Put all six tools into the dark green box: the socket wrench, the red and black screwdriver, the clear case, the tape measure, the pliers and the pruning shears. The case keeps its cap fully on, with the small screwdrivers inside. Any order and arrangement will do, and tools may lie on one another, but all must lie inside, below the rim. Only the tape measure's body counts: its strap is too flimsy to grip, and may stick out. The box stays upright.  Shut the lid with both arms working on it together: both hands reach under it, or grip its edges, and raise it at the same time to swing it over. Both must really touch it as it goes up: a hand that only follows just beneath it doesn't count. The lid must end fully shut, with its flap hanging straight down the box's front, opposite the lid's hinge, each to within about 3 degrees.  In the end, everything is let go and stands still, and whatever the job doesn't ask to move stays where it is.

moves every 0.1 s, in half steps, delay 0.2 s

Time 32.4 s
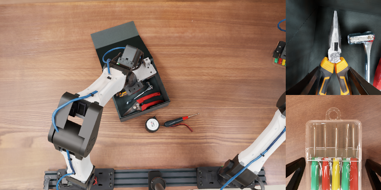C573 R653733365513592537593501463092 L493729333520596521551509414043

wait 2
L500500500499500498514
L500500500499500498509
L499500498499500498507
hold
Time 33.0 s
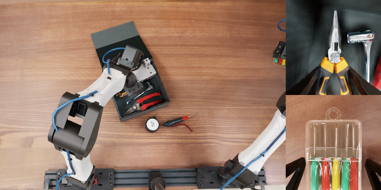C573 R653733365513592537593501463092 L493730333520596521551508414048

hold
hold
hold
hold
hold
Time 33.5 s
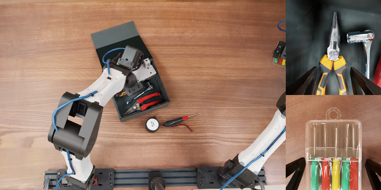C573 R653733365513592537593501463092 L493730333520596521551508414051

L499472496
L494446494
L491414493
L494388502508500497500
